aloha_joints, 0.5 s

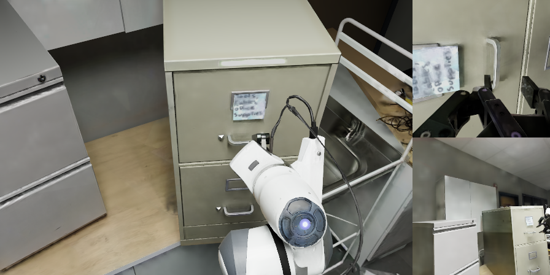R joints 9 -69 -46 -143 -51 144 -80, 358 344 570, 33 80 -50, -20 -46 -86, 40. Camera -11 -116 1200, 33 63 -71, 89 -46 1
[0.155, -1.196, -0.805, -2.500, -0.895, 2.517, -1.393, 0.48]

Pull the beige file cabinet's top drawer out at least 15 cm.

[0.168, -1.186, -0.816, -2.487, -0.903, 2.527, -1.401, 0.48]
